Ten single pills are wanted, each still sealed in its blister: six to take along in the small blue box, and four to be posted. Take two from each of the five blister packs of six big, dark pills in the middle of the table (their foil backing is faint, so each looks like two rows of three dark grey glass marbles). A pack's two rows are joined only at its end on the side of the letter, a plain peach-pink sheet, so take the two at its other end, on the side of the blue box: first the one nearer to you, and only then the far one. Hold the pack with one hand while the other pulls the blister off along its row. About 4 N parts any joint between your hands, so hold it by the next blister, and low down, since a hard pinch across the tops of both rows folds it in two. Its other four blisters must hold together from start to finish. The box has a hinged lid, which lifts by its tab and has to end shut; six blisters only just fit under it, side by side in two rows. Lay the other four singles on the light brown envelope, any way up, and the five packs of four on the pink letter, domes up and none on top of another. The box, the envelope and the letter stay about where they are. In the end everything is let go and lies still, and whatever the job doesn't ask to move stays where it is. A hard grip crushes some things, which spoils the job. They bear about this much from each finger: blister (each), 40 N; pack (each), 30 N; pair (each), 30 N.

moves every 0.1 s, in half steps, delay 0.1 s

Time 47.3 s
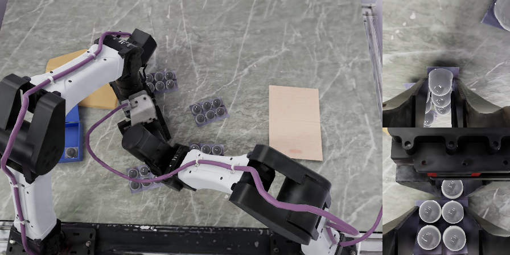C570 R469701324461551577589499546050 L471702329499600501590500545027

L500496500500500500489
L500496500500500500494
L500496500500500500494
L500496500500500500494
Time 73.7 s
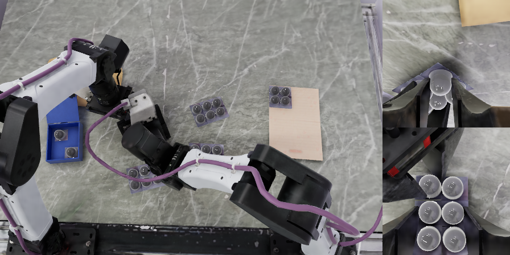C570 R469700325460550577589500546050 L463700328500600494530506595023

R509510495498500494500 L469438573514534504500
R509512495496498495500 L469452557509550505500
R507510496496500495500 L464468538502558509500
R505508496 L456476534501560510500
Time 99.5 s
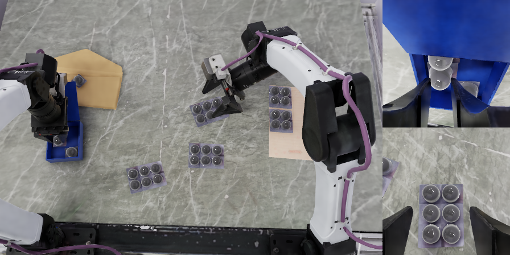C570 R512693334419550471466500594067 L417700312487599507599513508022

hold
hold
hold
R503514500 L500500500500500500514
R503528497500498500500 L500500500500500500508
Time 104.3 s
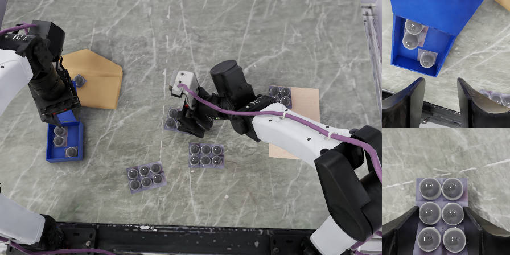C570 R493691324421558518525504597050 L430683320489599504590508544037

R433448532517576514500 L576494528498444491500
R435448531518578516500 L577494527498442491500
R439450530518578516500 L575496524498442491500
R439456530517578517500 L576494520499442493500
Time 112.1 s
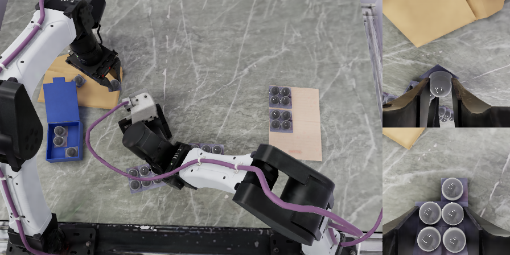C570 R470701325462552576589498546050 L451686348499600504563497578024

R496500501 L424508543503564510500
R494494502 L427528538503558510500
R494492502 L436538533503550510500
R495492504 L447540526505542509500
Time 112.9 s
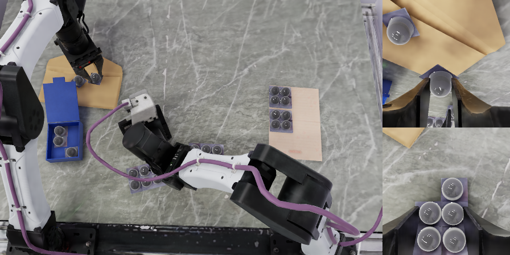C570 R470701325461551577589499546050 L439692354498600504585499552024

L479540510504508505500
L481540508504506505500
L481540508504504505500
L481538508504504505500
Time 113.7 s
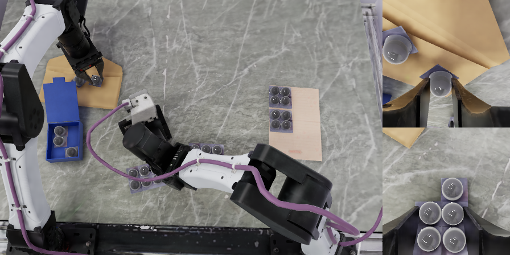C570 R470701325461551577589499546050 L438698355499600505586498550024

L483520504502504506500
L484518506504504505500
L485516504
L488510505
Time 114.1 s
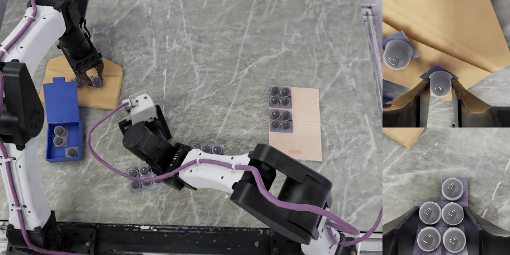C570 R470701325461551577589499546050 L437699355498600505587499550024

L494502505
hold
hold
hold
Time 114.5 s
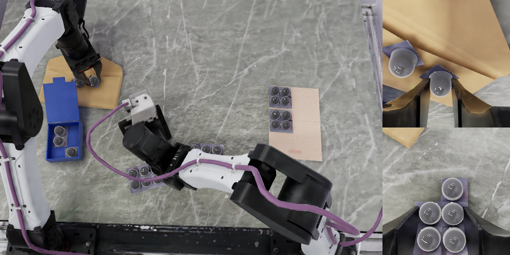C570 R470701325461551577589499546050 L436700356496600507587500549024

L502500496
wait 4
L501498502500500500514
L501498502500500500510
L501498502500500500508
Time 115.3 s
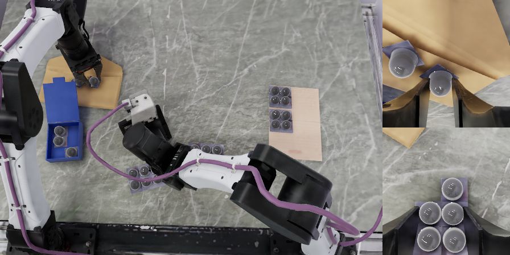C570 R470701325461551577589499546050 L436700355496600507587500549030

hold
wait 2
L500484503
L500472503
L500450503
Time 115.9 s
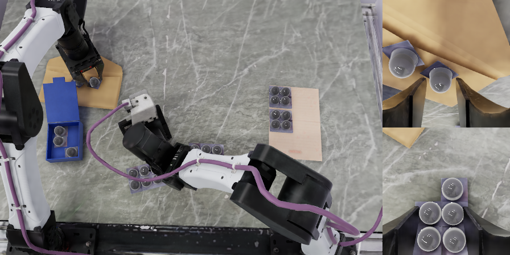C570 R470701325461551577589499546050 L436700355496600506587500549034

L501430504
L525416489500500497500
L549410472
L570424449495502497500
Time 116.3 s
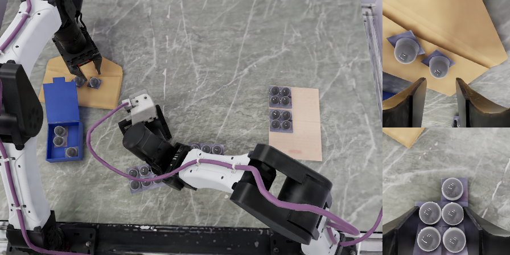C570 R470701325461551577589499546050 L436694356496600506587500549034

L589428441
L595430442501502494500
L588442434501498494500
L582456426498496494500
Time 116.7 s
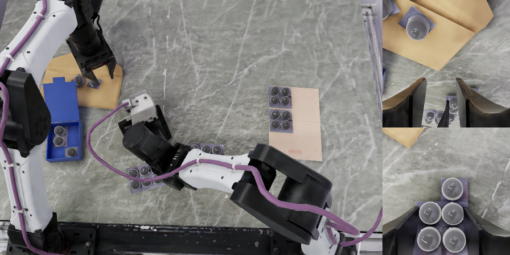C570 R470701325461551577589499546050 L449687349496600505589501545034

L579470423495496494500
L581474425496496493500
L583476428498496491500
L578478432499496493500
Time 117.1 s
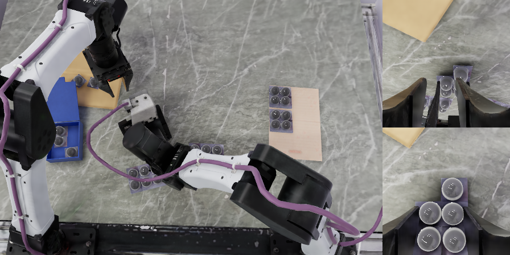C570 R470701325461551577589499546050 L458687339496600500590504544034

L561476454504494492500
L550490466504494492500
L538502474504492492500
L533510475505494493500
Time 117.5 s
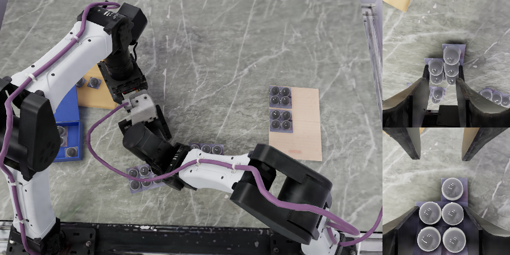C570 R470701325461551577589499546050 L466688332496600499590504543034

L533506480505496493500
L529500488506496492500
L523496496508496491500
L516498497506496492500
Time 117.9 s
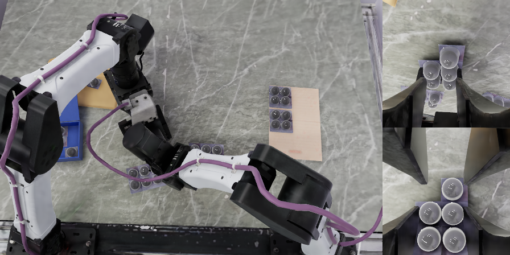C570 R470701325461551577589499546050 L469692329496600498590505544034

L513496494506496492500
L515494496506498492500
L515496496505498493500
L513496497505498493500
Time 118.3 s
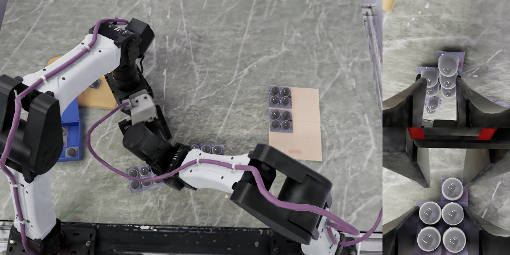C570 R470701325461551577589499546050 L469695329496600499590504544034

L513492497505498493500
L512492493503498495500
L512488493503498495500
L512486493503498495500
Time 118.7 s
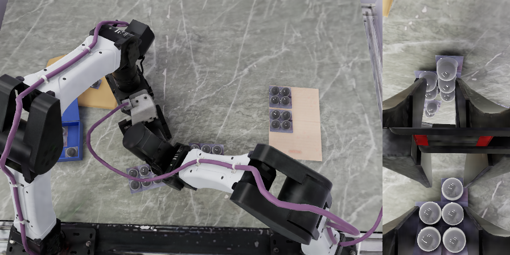C570 R470701325461551577589499546050 L469696330497600500590503544034

L512484493503498495500
L512484493502498493500
L512482493
L510482497
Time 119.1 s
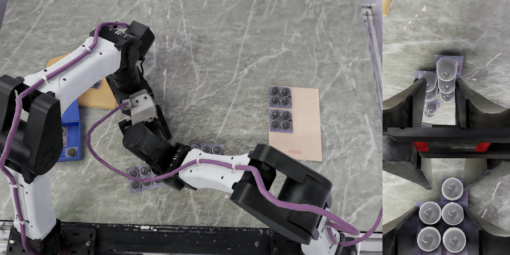C570 R470701325461551577589499546050 L470696329497600500589502545034

L506488498
hold
L499504498
L499506498
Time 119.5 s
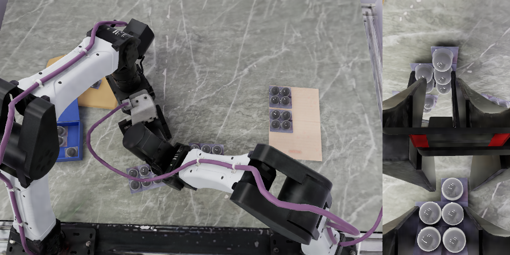C570 R470701325461551577589499546050 L471694329500600502589499545034

L498504501
L498504501
L500504500
hold
L500504500
L500504500
hold
L501516502
L501524502
L501532502
L499536498
L499536498
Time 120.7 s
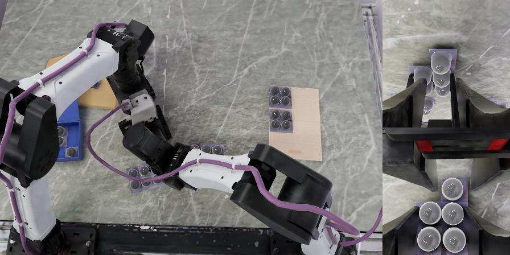C570 R470701325461551577589499546050 L471695329501600503589498545034

L500538497
L499538498
L499534498
L500530497
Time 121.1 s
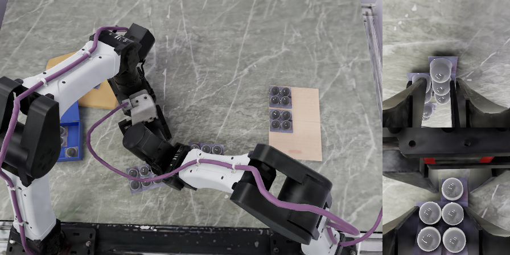C570 R470701325461551577589499546050 L471698329501600503589498545034

L500524497
L499522496
L498520494
L498520494495502504500
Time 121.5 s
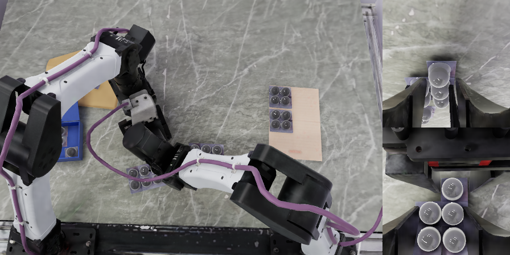C570 R470701325461551577589499546050 L471699330501600503589498545034

L498518494495502504500
L498518494495502504500
L499514496
L499508498
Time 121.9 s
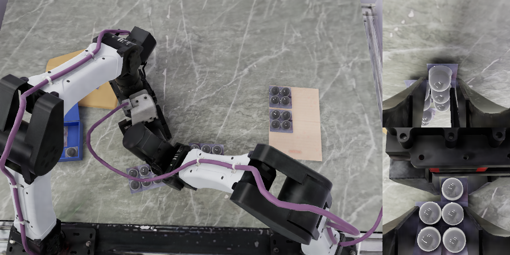C570 R470701325461551577589499546050 L471701329500600501589499545034

hold
hold
hold
L498498501500500500494
L498498501500500500494
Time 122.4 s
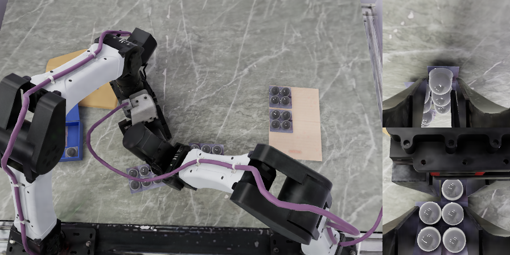C570 R470701325461551577589499546050 L471702329500600501589500545033

L498498501500500500488
L498498501500500500488
L497498505500500500488
L493498511500500500489
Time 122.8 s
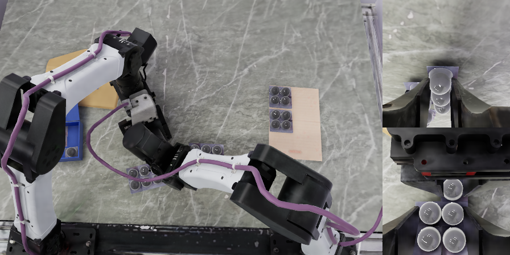C570 R470701325461551577589499546050 L471702329500600501589500545023

L490498519500500500494
L486498527500500500494
L483492535501500502494
L478490545504500502504
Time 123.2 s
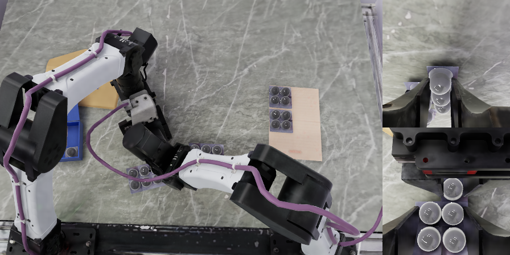C570 R470701325461552576589498546050 L472702329500600499590500544023

R497498503 L463468544507498502500
L450448540510498502500
R503480497 L420428520509504505500
R506460495 L397412498508512506500
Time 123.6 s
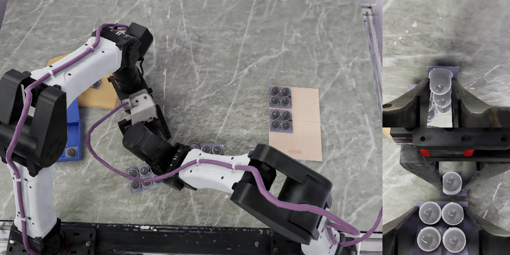C570 R469701325461551577589499546050 L468701331501600497590501544023

R521438490500492497500 L394406474506520508500
R534424487500484500500 L399412457505524509500
R545428486500478500500 L404434447502526512500
R561454483497470497500 L406454443499528511500
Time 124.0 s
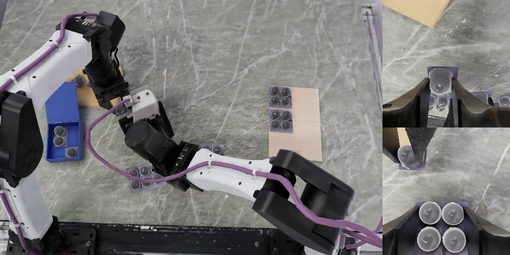C570 R472690323458549576587500548050 L455690330499600500592501539023

R576478488496464493500 L404462442497528513500
R585496486495460491500 L404460445499526511500
R582500483496456493500 L405460446502526512500
R574494480497452497500 L405464446502526512500
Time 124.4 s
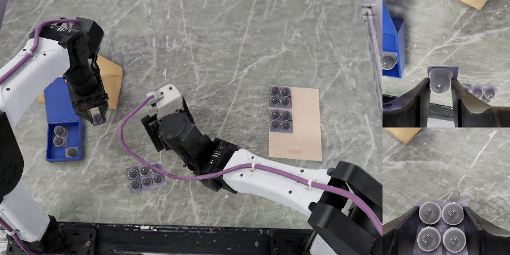C570 R485684321450550571581499558050 L443687322495600498596505528023

R569494479499450498500 L406468443502528512500
R569496479498450501500 L406474443500528513500
R570500478498448501500 L407480442500528513500
R571506472497448500500 L407484442500526513500
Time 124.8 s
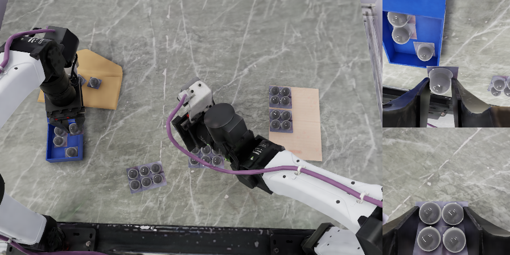C570 R500681321440550562571498570050 L431684314492600498598509518023

R572508468496446498500 L422500453502520509500
R571510464496444498500 L438514466504514507500
R572514461494442499500 L451526479505510506500
R573518457493442498500 L467526491507508505500
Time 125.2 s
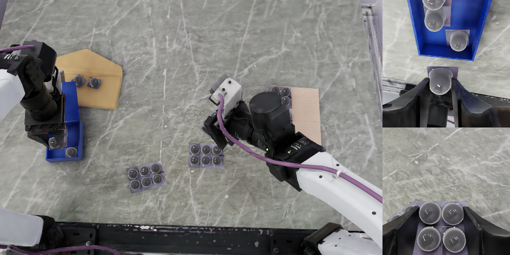C570 R514679320431549553559497581050 L421685305489599496599512510023

R572520452492440499500 L476522502508504504500
R570520449490440501500 L483516511511502504500
R568512451491440505500 L486516512511502504500
R566500458494440508500 L488516507508500504500
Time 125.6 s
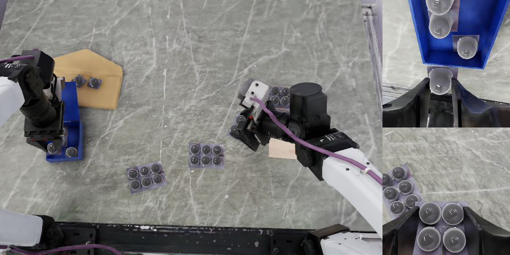C570 R531681317424554537542496591050 L419690304489599497599512507023

R566500458493440511500 L488516505507500502500
R567508452492444512500 L488510505505500503500
R566512445489450515500 L488506505
R560508444489456517500 L488502505
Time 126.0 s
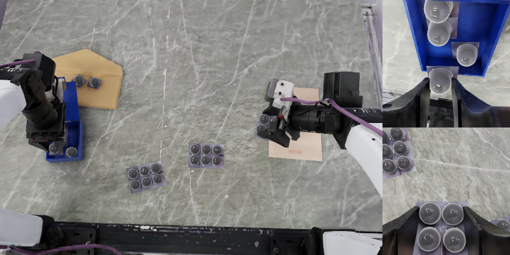C570 R544682317421557524525494597050 L419692305489599498599511507023

R534500451490466519500 L488502502
R521504456491476523500 L487502500
R510508463494484524500 L489500499
R511512473491492523500 L489500499
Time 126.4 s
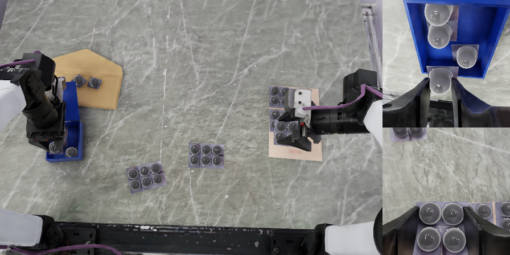C570 R554685313420558511510495599050 L418692305488599499599512507023

R511510483491496523500 L493500498
R498510488491498521500 L496498498
R489510491491500521500
R486510493490502519500
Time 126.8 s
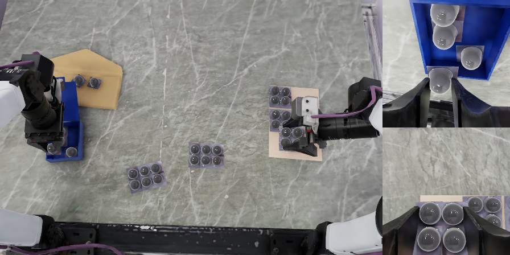C570 R557689310418557508506495600050 L417693305487599499599513507023

R486510493490504519500
R485514492490504519500
R485518492490504519500
R485520489488504520500
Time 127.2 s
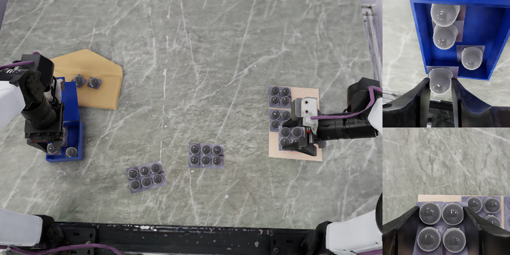C570 R557690311418557508506494600050 L417693305487599499599513507023

R485518489487504519500
R485510489487506519500
R485504489487506519500
R485502489487506519500
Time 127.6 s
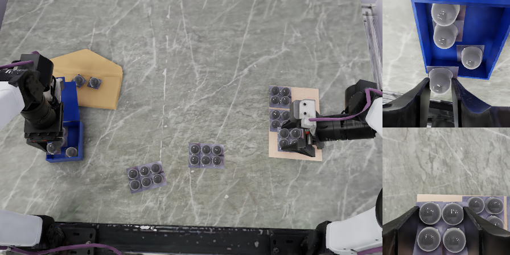C570 R557692311418557508505494600050 L417692305487599500599513507023

R485502489487506519500
R484502487487506519500
R485500489487506519500
R487494490490504516500
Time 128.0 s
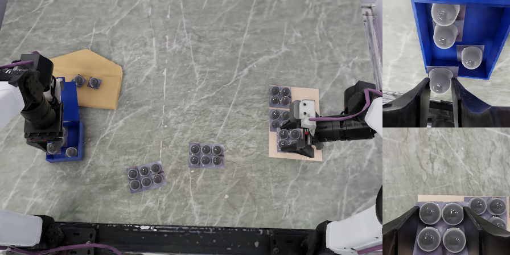C570 R557694310417555507506497600050 L417692305487599500599513507023

R491490495495504512500
R492490496498502507500
R496492498
R499496498
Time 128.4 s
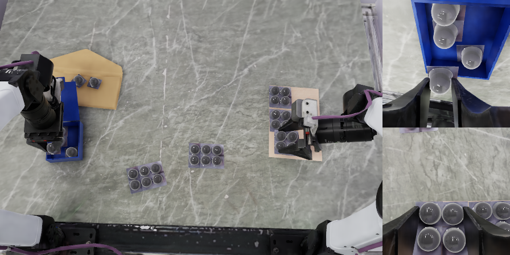C570 R555693310414550507508500600050 L417692305487599500599513507023

hold
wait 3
R501514502 L501510502
R501530502 L503516503
R501544502 L503528503
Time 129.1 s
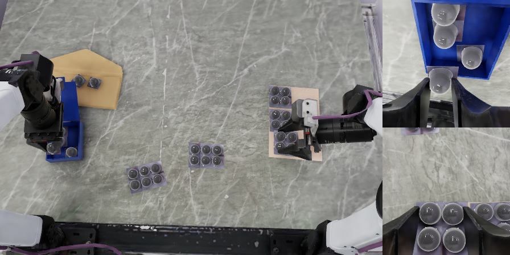C570 R555693309413550507508501600050 L417692305487599500599513507023

R502554506 L502536506
R505554509 L502542506
R505548512 L501546507
R506536513506498498500 L501542507
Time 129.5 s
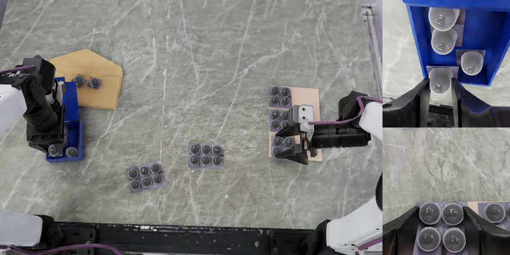C570 R555699308413549506508502600050 L417696304487599499599513507023

R506530513506498498500 L502538509
R503522510 L501528507
R505518509 L501522504
R504514507 L501518502
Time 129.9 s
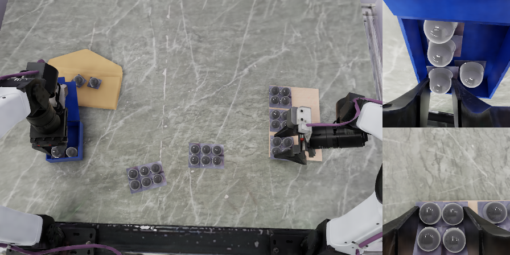C570 R555701309413550506508501600050 L417699304487599500599513507023

R504514507 L502514499
R504514507502500499514 L502512499
R502514506502500499508 L503510500
R504512505502500499506 L503510503
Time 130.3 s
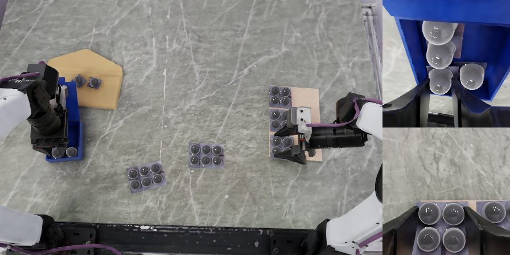C570 R555702309413550507508500600056 L417700304487599500599513507023

R503506503 L503510503
R501504502 L503510503
L503510503
L501508502
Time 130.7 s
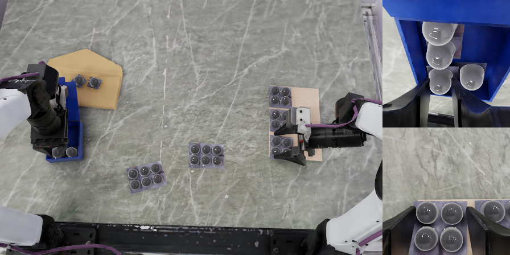C570 R555703310414550507508499600059 L417700304487599500599513507023

L500508500
L500506500
R499480498499500498509 L500504500500500500514
R499460498499500498509 L500500500500500500506
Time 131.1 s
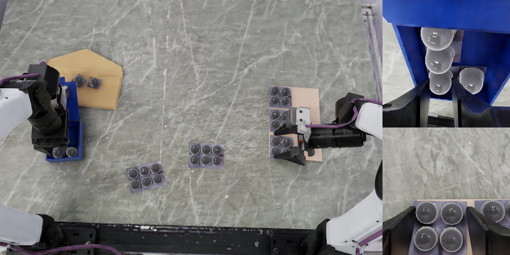C570 R555703310414550507508499600059 L417701304487599500599513507024

R476440494499498498507
R457422489499494498500
R448420491499494498500
R429434481496492501500 L500490500
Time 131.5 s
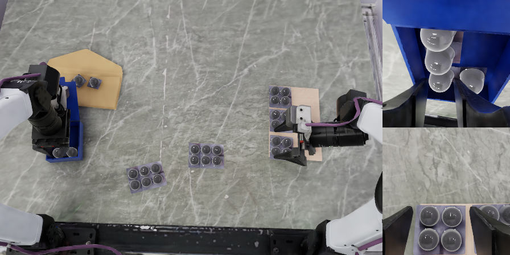C570 R553697309414551507506497600067 L417702304487599500599513507030

R418450477491494502500 L500482500
R411458475491494502500 L500476500
R405462477494494502500 L500460500
R406464485497496505500 L501446504
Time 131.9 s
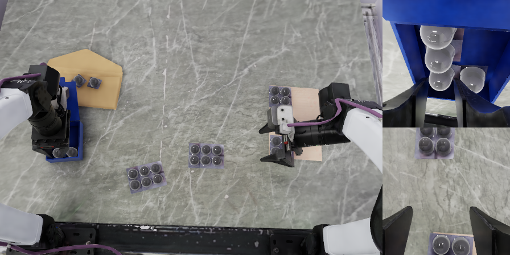C570 R541691305415552500499499600067 L417701303487599498599513507030

R406468487498496504500 L501434510
R406472490498496504500 L502416514507500499500
R404470491501496504500 L499406511507498499500
R405472493501496504500 L501400507
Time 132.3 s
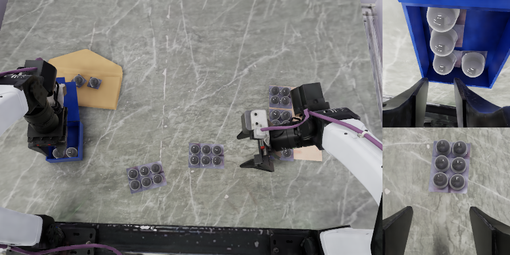C570 R527688301414551493493501600067 L417695303487599498599513507030

R407474495503498503500 L500422503
R407476497503498500500 L502448499
R408478499504498499500 L502468496
R405478499507498499500 L502476499
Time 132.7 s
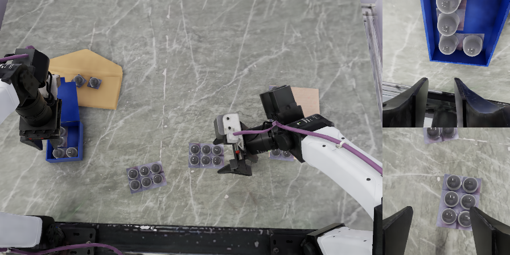C570 R513686296414550486486503599067 L417687304487599499599513507030

R403478503507500499500 L501476504
R401478507508500501500 L502478509
R395474512510500502500 L503478510
R392470515511500504500 L502484509
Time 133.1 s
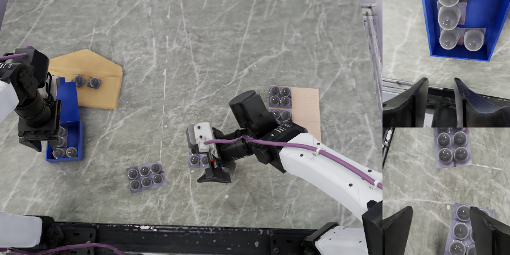C570 R500686291417552480480505598067 L417685304487599499599513507030

R391470513509498505500 L501492504
R391472510511500507500
R390476509511502507500
R393478506511502507500
